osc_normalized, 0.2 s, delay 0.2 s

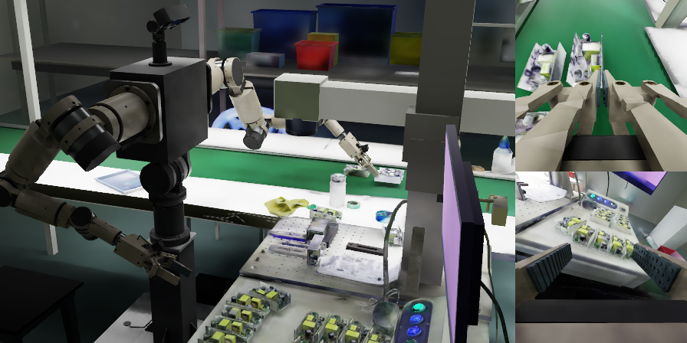R 286 -453 77, 93 -1 -38, 10 -95 29, 76. L 578 617 24, 71 0 -71, 0 -100 -1, 3. Camera 898 -1615 833, -32 88 -34, 94 34 0

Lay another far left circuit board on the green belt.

[0.000, 0.000, 0.000, 0.000, 0.000, 0.000, -1.00, -0.005, 0.001, -0.010, 0.000, 0.000, 0.000, 1.00]
